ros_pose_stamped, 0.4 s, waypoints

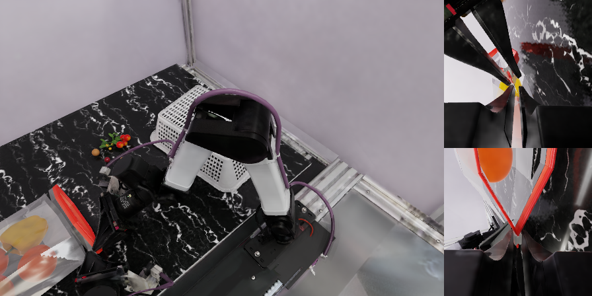R 251 53 51, 21 88 -43, 1 -44 -90, 9. L 234 78 47, 85 -43 -30, -26 15 -95, 6. Camera -126 2 698, 48 -42 -77, -66 -75 0
right_pose: {position: {x: 0.2513, y: 0.0529, z: 0.0506}, orientation: {x: -0.843, y: 0.052, z: -0.090, w: 0.528}}
right_gripper: {position: 0.0087}
left_pose: {position: {x: 0.2339, y: 0.0781, z: 0.0466}, orientation: {x: -0.419, y: 0.690, z: -0.501, w: 0.312}}
left_gripper: {position: 0.0061}

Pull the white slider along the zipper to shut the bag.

right_pose: {position: {x: 0.2493, y: 0.0530, z: 0.0509}, orientation: {x: -0.841, y: 0.047, z: -0.089, w: 0.531}}
right_gripper: {position: 0.0000}
left_pose: {position: {x: 0.2340, y: 0.0792, z: 0.0457}, orientation: {x: -0.420, y: 0.693, z: -0.496, w: 0.311}}
left_gripper: {position: 0.0000}
